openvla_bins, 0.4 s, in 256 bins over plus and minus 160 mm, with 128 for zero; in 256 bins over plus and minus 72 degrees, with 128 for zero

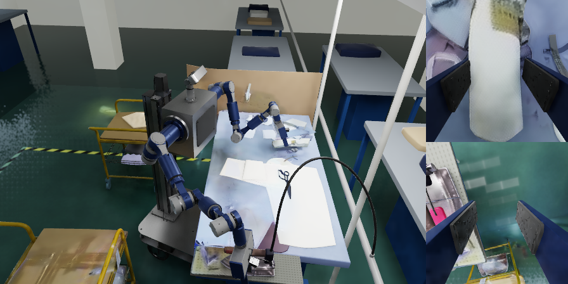R 128 508 1218, 17 84 51, -32 54 -78, 47. L 486 -2 2178, 37 75 55, 11 56 -82, 59. Base. Head 6 52. Camera 1284, 0 -83 -56

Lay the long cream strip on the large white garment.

128 128 128 128 128 128 138 130 105 111 128 129 127 55 128 128 128 128 128
